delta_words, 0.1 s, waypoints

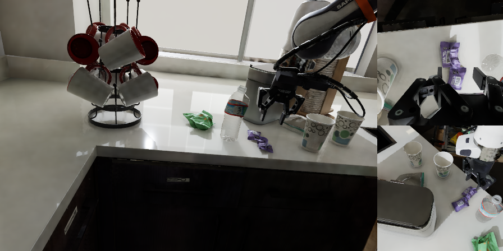R 300 284 730, -7 100 4, -99 -7 8, 58. Camera 385, 4 41 91, 99 -11 0

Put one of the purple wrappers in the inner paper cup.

R left 3 down 32 near 5 tipaway 1 ccw 5 tipright 4 open 1
